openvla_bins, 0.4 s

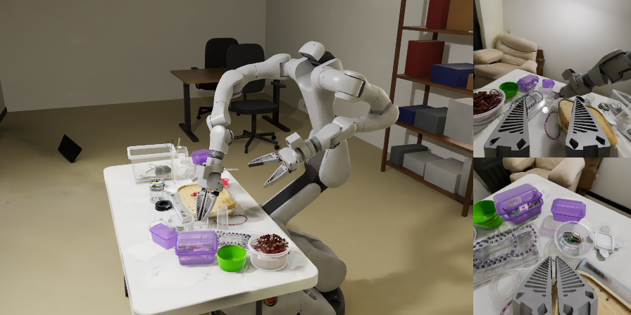R -138 236 1719, -24 97 -8, -87 -17 47, 10. L 82 66 1679, -88 45 -15, -42 -57 71, 119. Camera 856, 0 -94 -34

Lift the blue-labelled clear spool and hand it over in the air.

133 83 155 134 122 124 34 128 128 128 128 128 128 253
